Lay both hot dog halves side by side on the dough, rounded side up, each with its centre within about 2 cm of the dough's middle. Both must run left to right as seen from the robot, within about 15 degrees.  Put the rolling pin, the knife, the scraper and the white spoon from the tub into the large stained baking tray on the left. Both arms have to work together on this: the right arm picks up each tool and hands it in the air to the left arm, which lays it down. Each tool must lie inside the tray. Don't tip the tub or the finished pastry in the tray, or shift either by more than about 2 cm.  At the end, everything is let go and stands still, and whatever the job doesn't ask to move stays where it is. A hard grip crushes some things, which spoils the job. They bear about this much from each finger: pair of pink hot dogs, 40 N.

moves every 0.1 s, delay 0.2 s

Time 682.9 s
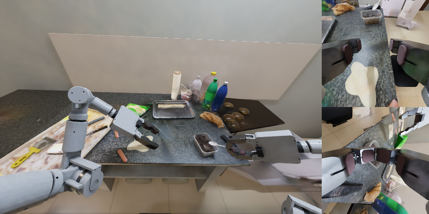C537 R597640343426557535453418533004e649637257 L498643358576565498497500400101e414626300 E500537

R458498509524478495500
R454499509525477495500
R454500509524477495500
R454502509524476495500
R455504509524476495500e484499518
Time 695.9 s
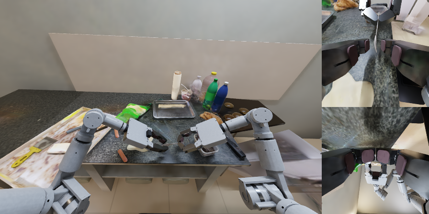C537 R532655357418557502498500400004e622635285 L513658357579561507508500400054e404638288 E500537

hold
L500500500500500500506
hold
hold
L500499500500500500505
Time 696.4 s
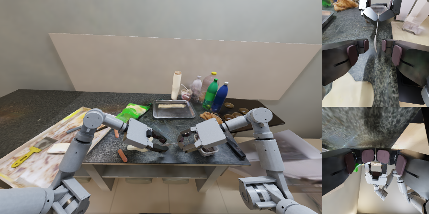C537 R532655357418557502498500400004e622635285 L513658357579561507508500400048e404638288 E500537

hold
L500500500500500500460
L500500500500500500461
L500499500501500500495
hold
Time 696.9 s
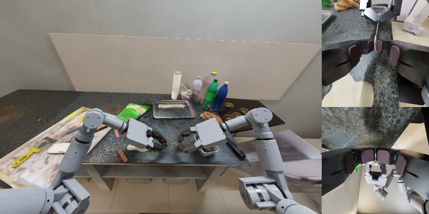C537 R531655357418557502498501400004e622635285 L514657356579561507508500400005e404638288 E500537

L499500500500500500507
hold
hold
hold
hold
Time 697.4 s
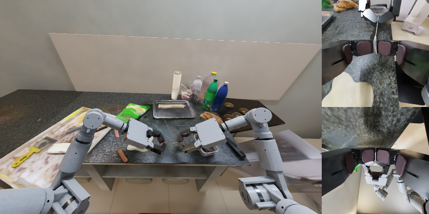C537 R531655356418558502498500400004e621635285 L514657356579561507508501400004e404638287 E500537

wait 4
R500499500500500500540
R500499500500500500540
R500500500500500500540
R500500500500500500540
R500499500500500500540
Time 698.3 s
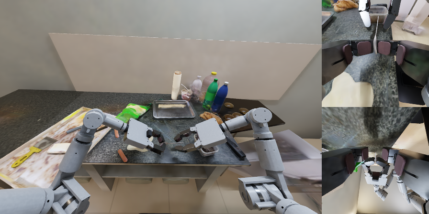C537 R531655357418558502498500400057e621635285 L514657356579561507508501400004e404638287 E500537

R500499500500500500523
R500500500500500500508
hold
hold
hold
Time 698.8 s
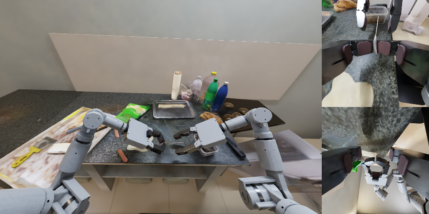C537 R531655357418558502498500400099e622635285 L514657356579561507508501400004e404638288 E500537

hold
R503498500
R506498500
R513496501 Le487498504
R518495500 Le484497505
R520494500 L494499501
R520494500 L490496502
R519493500501500499500 L478492505499501502500
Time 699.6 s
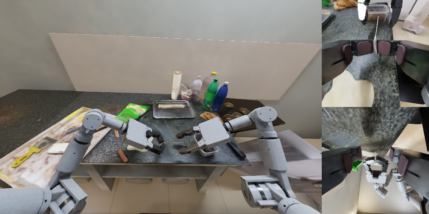C537 R538653357418557502498500400099e625633286 L512658357578562507508501400004e399637289 E500537

R518492500501500498500 L467488508499501503500e473485519
R519490499500500494500 L461484512500500503500e470483520
R520488499500500491500 L457485511500501504500
R523483499501500488500 L457484512500501504500
R525481498500500487500 L457484513500500504500
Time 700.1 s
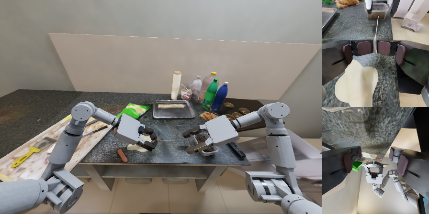C537 R548649356423564502498501400099e630628290 L496652360576565505506500400004e391632296 E500537

R523480499501500488500 L457484511500500503500
R521482499501500489500 L456485511500501503500
R517486499500500491500 L454487510500501503500
R514488499500500492500 L453488509500500503500
R509492499501499495500 L451491507
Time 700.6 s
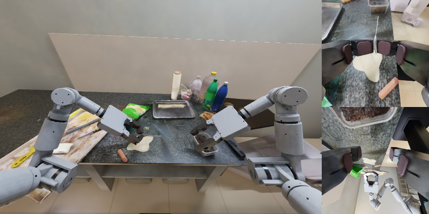C537 R560641354438578502498501400099e633617299 L474646365571570503504500400004e379623303 E500537

R505495500501499497500 L449492506
R503498500 L448495504500500501500
L448496503
L448496503
L448496503500499501500
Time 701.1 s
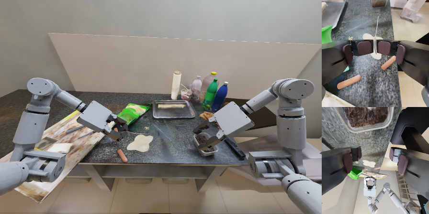C537 R563639354442582502499501400099e634613303 L448644366570572502502500400004e366616303 E500537

L448495504
L448495504500500501500
L448496503
L448495502499499501500
L448496497
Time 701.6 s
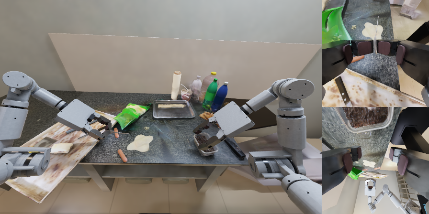C537 R563639354442582502499501400099e634613303 L421643367569573501501500400004e353610301 E500537

L448496494
L450498488500496500500
L452499483501493500500
L454502478501492500500
L455502475500492499500
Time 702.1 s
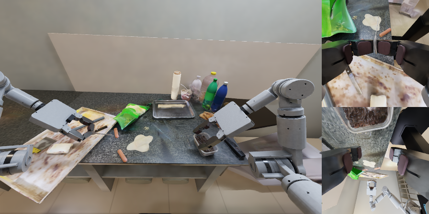C537 R563639354442582502499501400099e634613303 L396643361569573503504500400004e342606294 E500537

L456502473500492499500
L457502473500492499500
Re495502501 L457502472500492499500
Re495502501 L457501472500492499500
R498499500 L458500473501492500500
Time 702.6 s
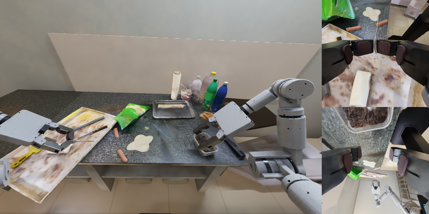C537 R563639354443582502499501400099e633613303 L374645346570571512517499401004e333611277 E500537

L458500474501492500500
L458501473500493499500
L458501474500493499500
L461505477500492499500
L464510480500492499500
